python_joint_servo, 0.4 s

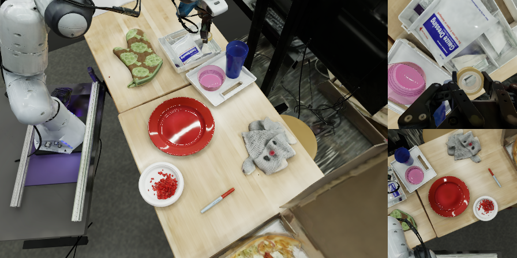R joints 23 27 6 -90 -4 117 46, 613 314 111, 1 -1 -100, 29 96 -1, 46. Camera 504 -529 915, 3 45 -89, 100 -7 -1
arm.servo_j([0.396, 0.475, 0.100, -1.564, -0.078, 2.042, 0.810])
arm.gripper.move(0.046)

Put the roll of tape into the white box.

arm.servo_j([0.406, 0.523, 0.106, -1.499, -0.076, 2.021, 0.801])
arm.gripper.move(0.006)
